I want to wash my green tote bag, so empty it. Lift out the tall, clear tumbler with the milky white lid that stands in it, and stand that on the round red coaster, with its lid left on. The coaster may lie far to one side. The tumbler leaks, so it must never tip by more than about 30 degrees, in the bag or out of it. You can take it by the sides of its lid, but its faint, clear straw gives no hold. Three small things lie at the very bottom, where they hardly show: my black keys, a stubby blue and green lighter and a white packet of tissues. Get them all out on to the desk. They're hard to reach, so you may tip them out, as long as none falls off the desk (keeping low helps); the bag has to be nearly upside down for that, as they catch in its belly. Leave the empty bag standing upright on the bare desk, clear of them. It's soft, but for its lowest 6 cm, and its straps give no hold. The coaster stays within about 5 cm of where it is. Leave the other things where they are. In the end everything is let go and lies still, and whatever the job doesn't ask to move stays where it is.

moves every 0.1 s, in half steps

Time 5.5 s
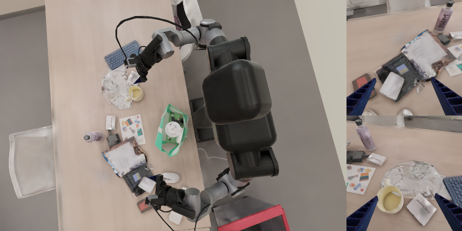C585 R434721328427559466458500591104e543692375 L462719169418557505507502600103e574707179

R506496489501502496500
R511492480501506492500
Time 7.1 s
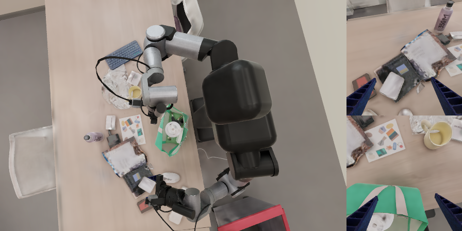C585 R474705273476597496510506599104e482654336 L462719169418557505507502600103e574707179

R570490420503512480500
R570492420503512480500
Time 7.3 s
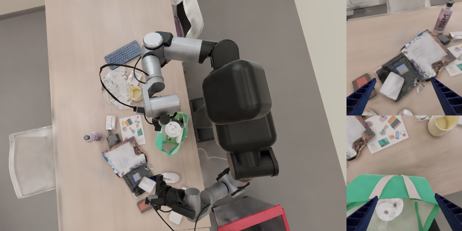C585 R479705267481598497513505599104e480652329 L462719169418557505507502600103e574707179

R564492427503512482500
R559492435503510484500e501462433
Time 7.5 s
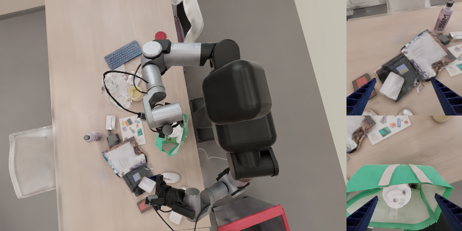C585 R487704259488599499518503598104e480652320 L462719169418557505507502600103e574707179

R547494447502508486500e502456452
R533496457502508490500
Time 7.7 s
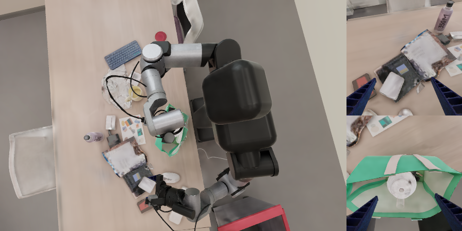C585 R493703252494600500522501598104e480647314 L462719169418557505507502600103e574707179

R525498470501506492500
R518498479501504494500e503470484
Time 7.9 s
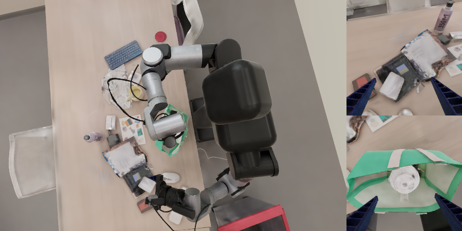C585 R496703249497600500523500597104e481646311 L462719169418557505507502600103e574707179

R508498489e501468496
R496498499
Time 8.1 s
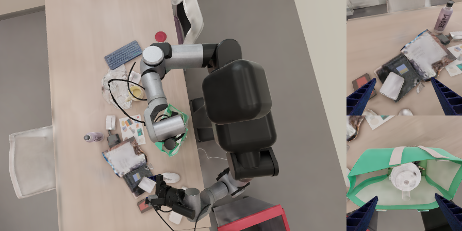C585 R496703249498600500524500597104e481643310 L462719169418557505507502600103e574707179

hold
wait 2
R504528499
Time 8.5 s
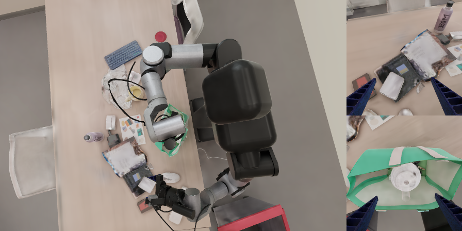C585 R496703249498600501524500597104e481643311 L462719169418557505507502600103e574707179

R509556497
R514572500e500514502
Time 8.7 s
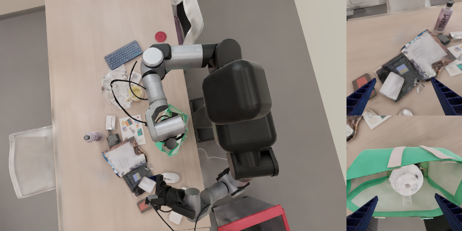C585 R497710248498600500525501597104e481645311 L462719169418557505507502600103e574707179

R514570500e500508502
R506562503
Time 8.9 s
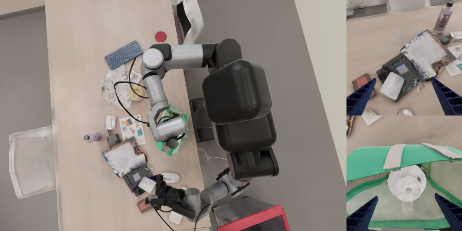C585 R498715248498600500525500597104e481646311 L462719169418557505507502600103e574707179

R504556503
R506546501
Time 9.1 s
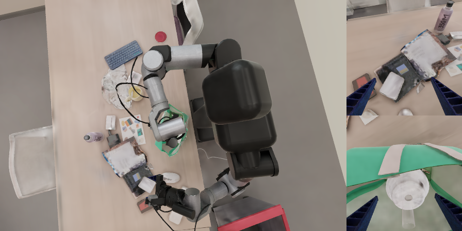C585 R498721248497600500525500597104e481648311 L462719169418557505507502600103e574707179

R504536501
R504530501
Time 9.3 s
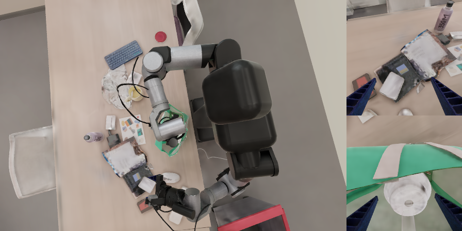C585 R498724248498600500525500597104e481650311 L462719169418557505507502600103e574707179

R502526500
R502518500
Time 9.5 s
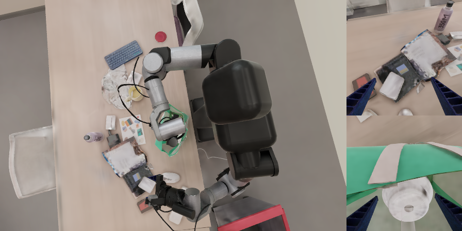C585 R498727248498600501525500597104e481652311 L462719169418557505507502600103e574707179

R502514498
R502514498
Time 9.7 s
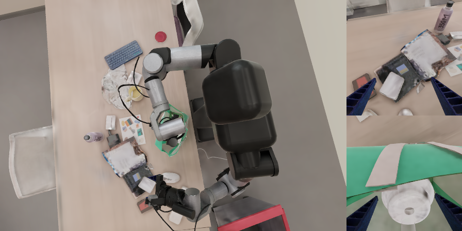C585 R498728248498600501525500597104e481652311 L462719169418557505507502600103e574707179

R502514500
R500514500
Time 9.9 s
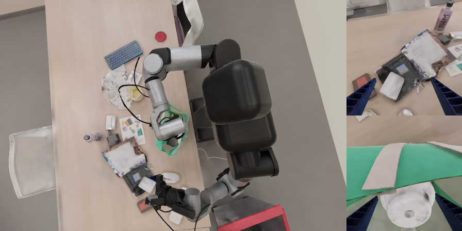C585 R498730248498600501525500597104e481653311 L462719169418557505507502600103e574707179

R500514500
R502512498
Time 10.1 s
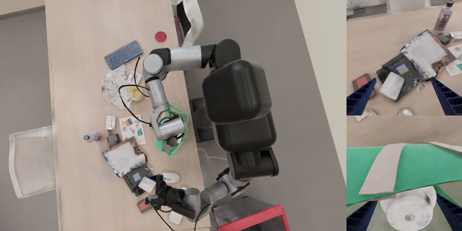C585 R498731248498600501525500597104e481654311 L462719169418557505507502600103e574707179

R502506498500500500460
R502502498500500500460
